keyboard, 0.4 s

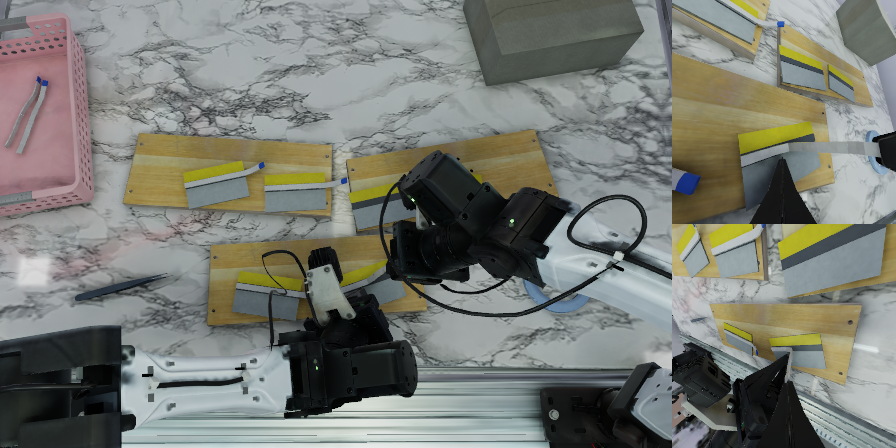R 85 753 179, -47 88 -1, 88 47 2, 1. L 49 821 152, 28 68 68, 86 -49 14, 0. Camera 849, 1 95 30, 100 -1 0

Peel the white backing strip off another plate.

R> r40 s1 e3 j2 x1 L> d1 r5 w1
